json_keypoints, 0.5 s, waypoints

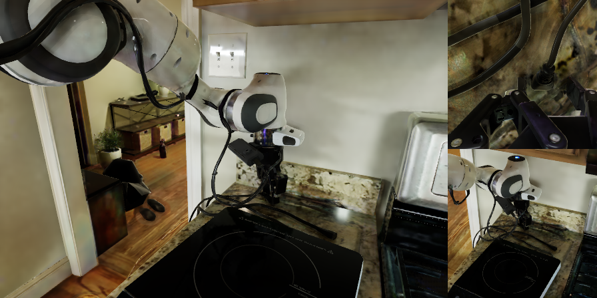R 729 -311 15, 6 -7 -100, 74 67 0, 47. Camera 60 -442 386, 87 37 -32, 39 -92 1
{"arm": {"points": [721.1, -302.1, 134.7, 703.7, -333.1, 15.3, 753.5, -288.3, 15.2]}}

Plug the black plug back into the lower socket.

{"arm": {"points": [707.7, -294.5, 140.4, 709.7, -313.0, 21.4, 724.6, -299.4, 21.2]}}
